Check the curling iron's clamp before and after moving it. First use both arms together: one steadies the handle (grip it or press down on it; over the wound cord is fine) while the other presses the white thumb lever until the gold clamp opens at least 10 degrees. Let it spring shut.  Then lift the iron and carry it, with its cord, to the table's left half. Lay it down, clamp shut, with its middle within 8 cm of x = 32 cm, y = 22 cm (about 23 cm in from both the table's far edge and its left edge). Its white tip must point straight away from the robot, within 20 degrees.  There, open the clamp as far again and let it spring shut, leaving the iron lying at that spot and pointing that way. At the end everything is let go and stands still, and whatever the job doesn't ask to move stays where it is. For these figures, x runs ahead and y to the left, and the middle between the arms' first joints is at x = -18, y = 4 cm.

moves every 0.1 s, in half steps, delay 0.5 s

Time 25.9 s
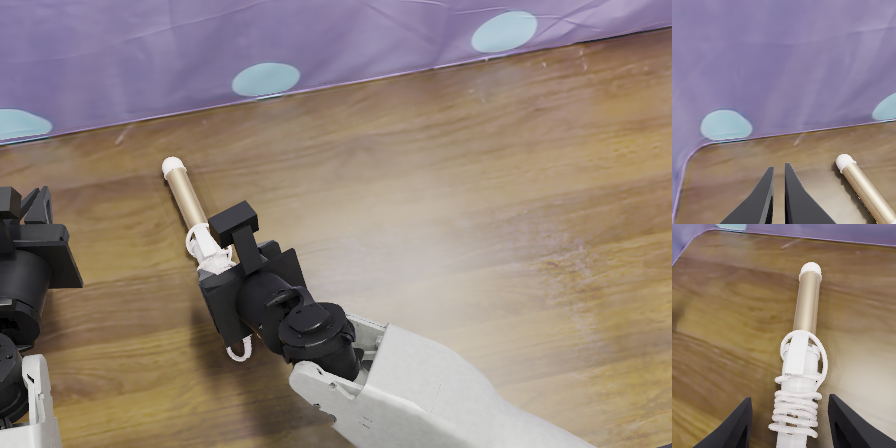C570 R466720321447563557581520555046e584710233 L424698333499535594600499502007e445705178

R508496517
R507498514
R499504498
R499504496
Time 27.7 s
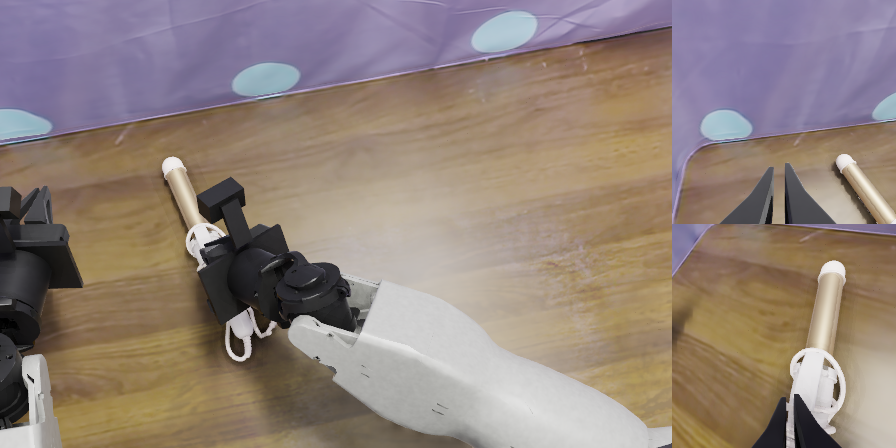C570 R460725325439564547575527560005e587708248 L424698333499535594600499502007e445705178

R511522499
R512524503
R511528499
R513532497
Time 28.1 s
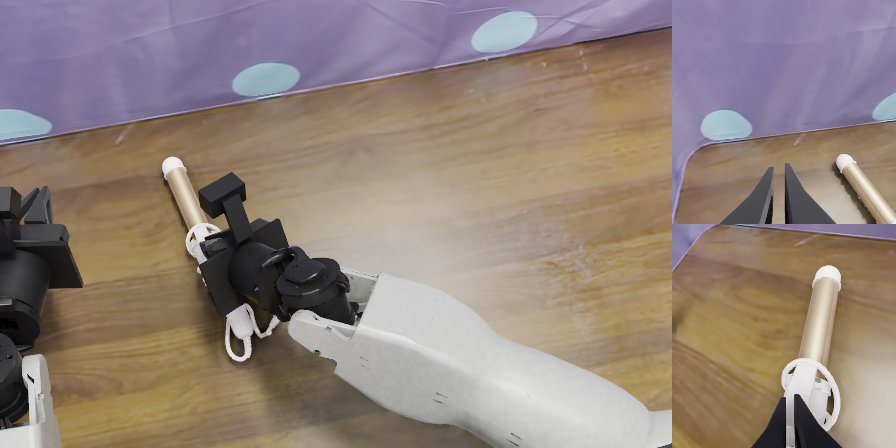C570 R461727328439563549575527560005e589707252 L424698333499535594600499502007e445705178

R513532497
R513530497497500495500
R513528497498500493500
R513528497498500493500
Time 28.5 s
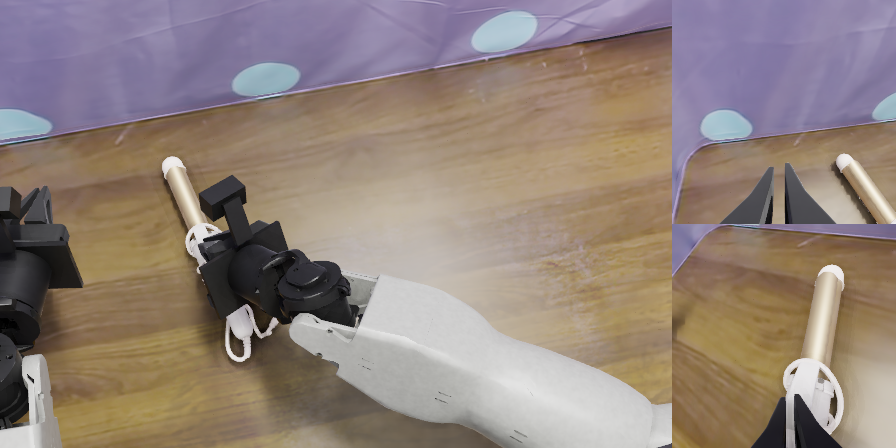C570 R460728328438562549575527560005e591706253 L424698333499535594600499502007e445705178

R513528497498500493500
R513528497498500493500
R514528495498500493500
R513528497498500493500
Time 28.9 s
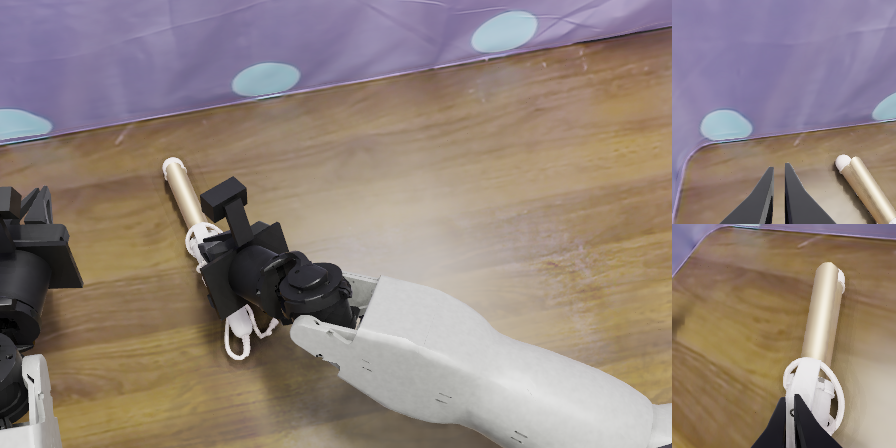C570 R460728328437561549574528561005e591706253 L424698333499535594600499502007e445705178

R513528497498500493500
R511500497496500493500e499500498
R509446496496500493500e490502499
R506422493e486502498
R500442500e492500500
R493478496
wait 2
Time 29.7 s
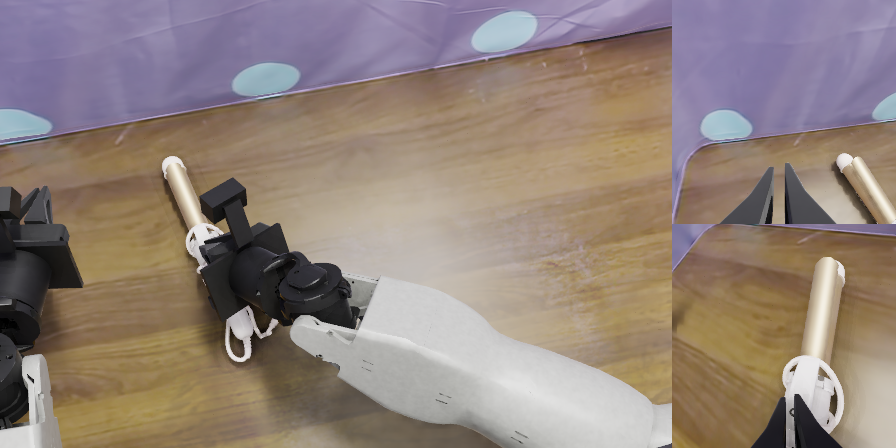C570 R461728328439563548575526560005e591706253 L424698333499535594600499502007e445705178

hold
hold
R520486501507502506540 L500500500500500500540
R536474503514504510540 L500500500500500500540
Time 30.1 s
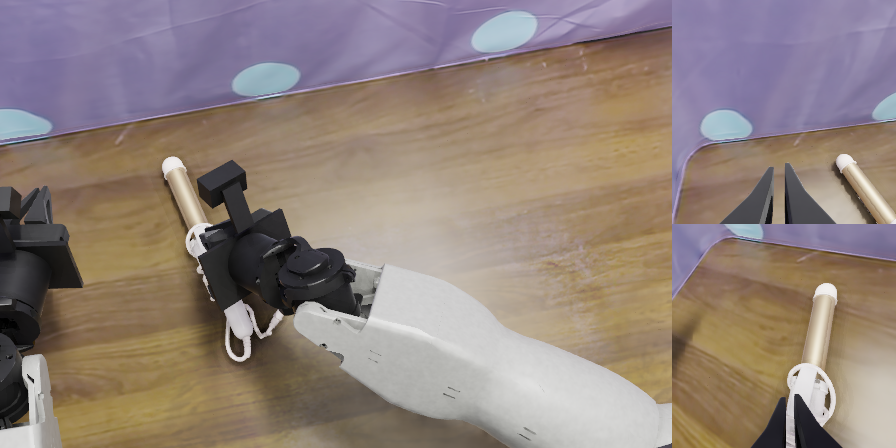C570 R462719328440564548576526560005e590706253 L424698333499535594600499502007e445705178

R547474504514506510540 L500500500500500500540
R534488503507504504540 L500500500500500500540
R524490502505502505539e534492503 L498500500500500500537
R524488504509502506523e536492503 L500498500500500500520
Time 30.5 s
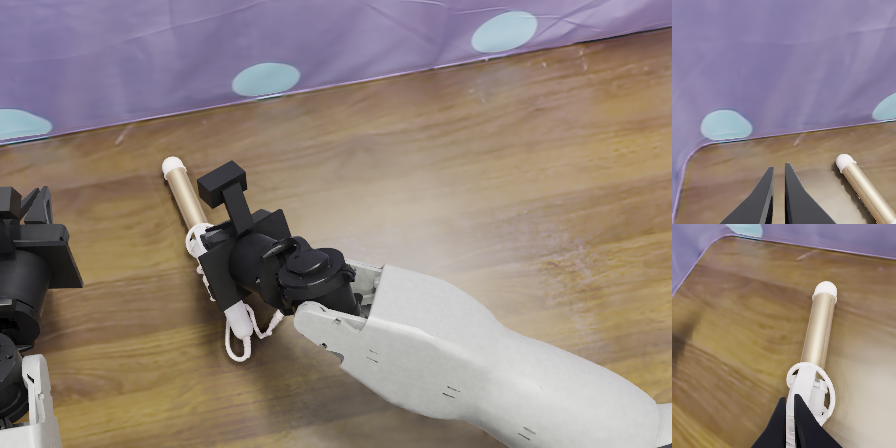C570 R462719328440563548576526560012e591706253 L424698333499535594600499502014e445705178

R524484504509502506508 L500500500500500500506
R525492506507502504500
R518492503505502503500
R516494502505502503500
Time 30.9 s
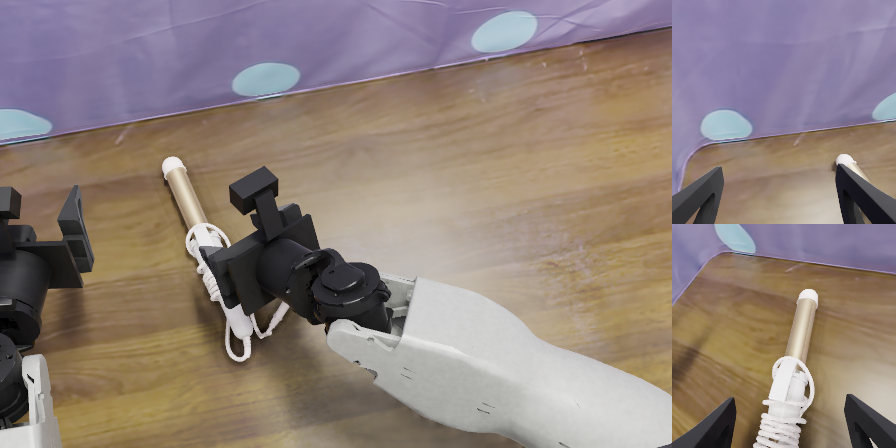C570 R469716327438557554576526559074e598705251 L424698333499535594600499502077e445705178

R516492504505502503500
R517490504505502503500
R514492503
R508494502
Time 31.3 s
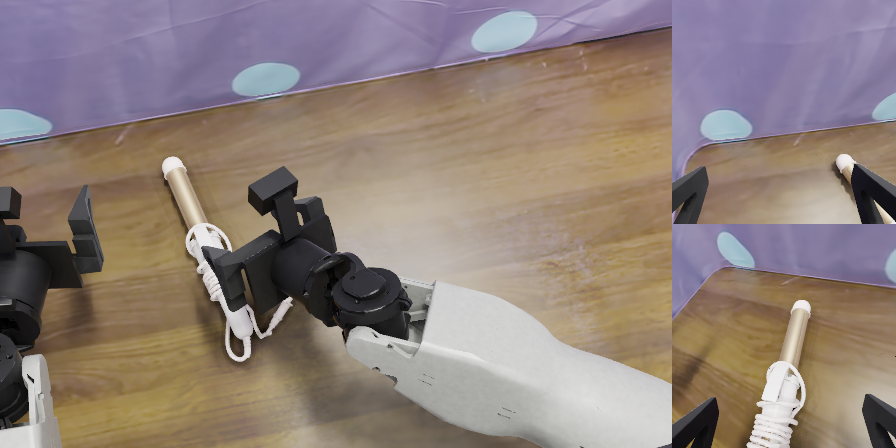C570 R472713328437552557576526560088e603704251 L424698333499535594600499502089e445705178

R503494503 Le490496498
R503494505 Le490496498
R503494505
R503496505
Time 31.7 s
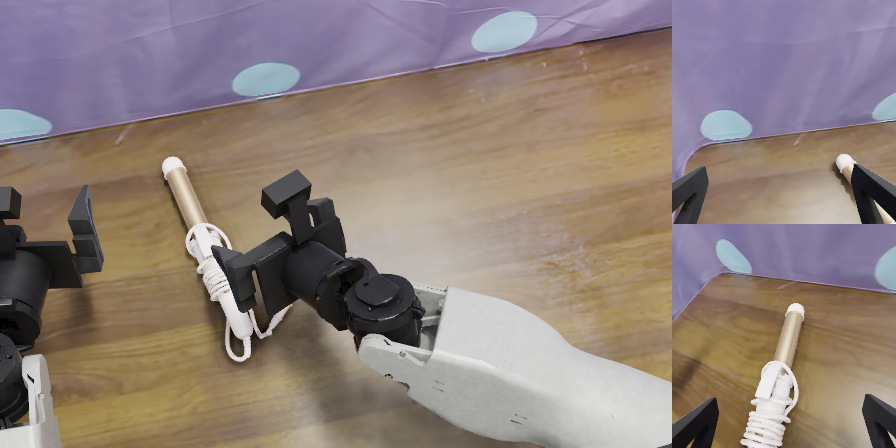C570 R475713328437550559576526560088e606704250 L424698333499535594600499502089e445705178

R501496504
R500498500
hold
hold
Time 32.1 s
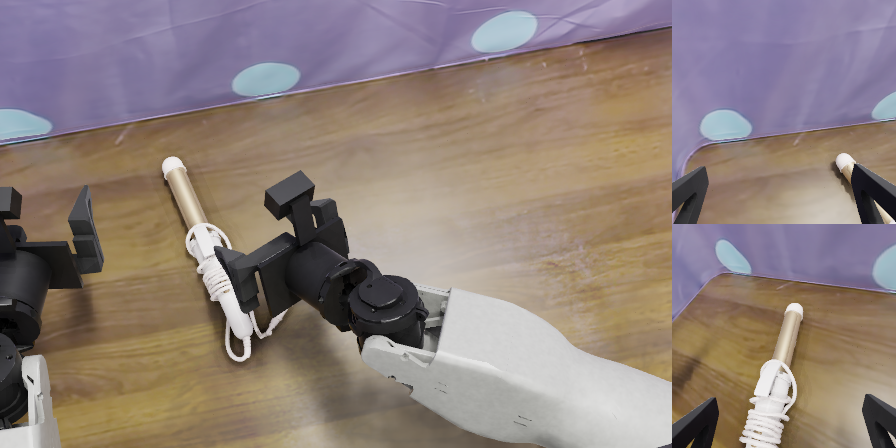C570 R475713328436549559576526560088e607704250 L424698333499535594600500501089e444705178

hold
hold
hold
hold
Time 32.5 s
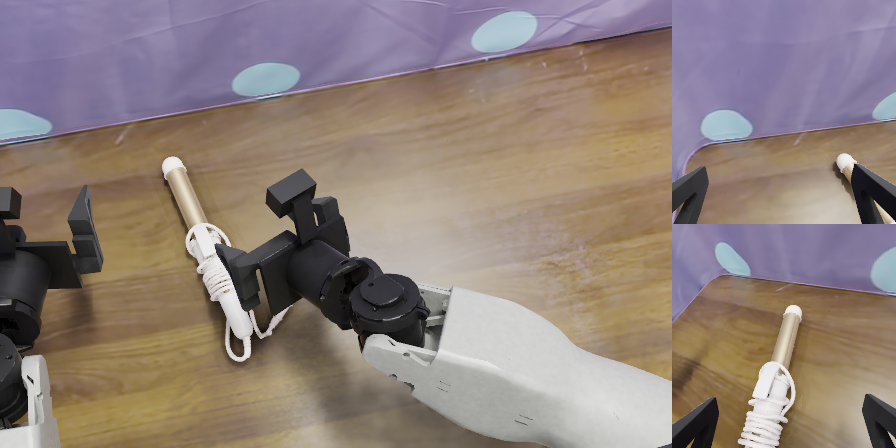C570 R476712328436549560576526560088e607704250 L424698333499535594600500501089e444705178

hold
hold
hold
hold
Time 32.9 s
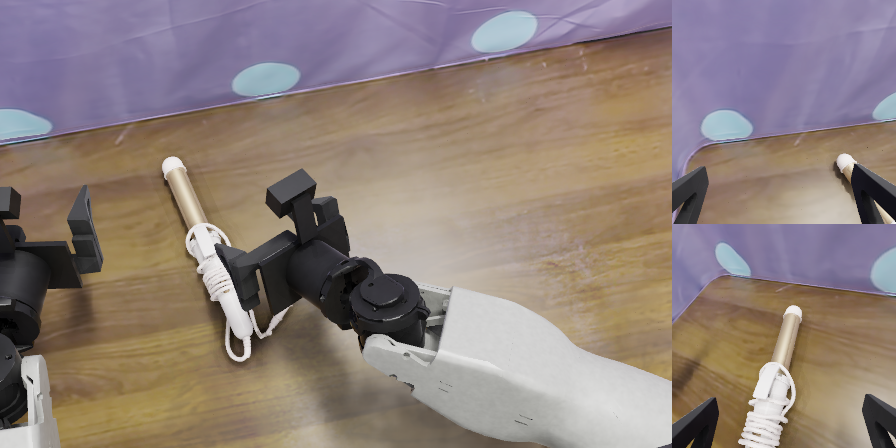C570 R476712328436549560576526560088e607704250 L424698333499535594600500501089e444705178

hold
hold
hold
hold
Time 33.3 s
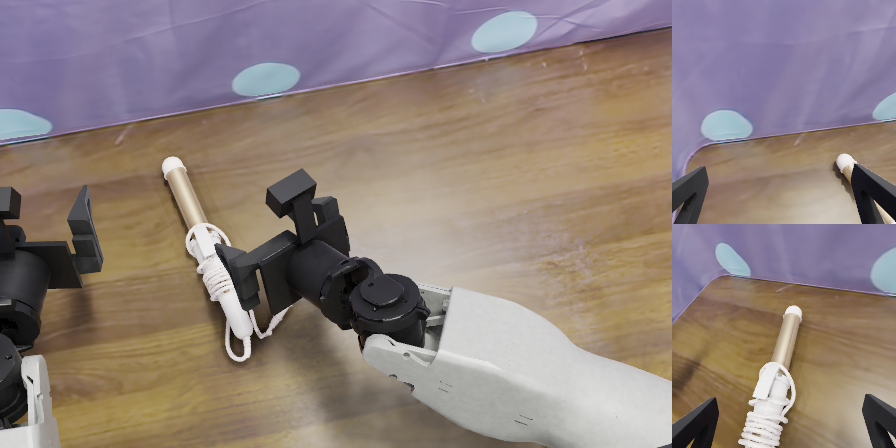C570 R476712328436549560576526560088e607704250 L424698333499535594600500501089e444705178

done
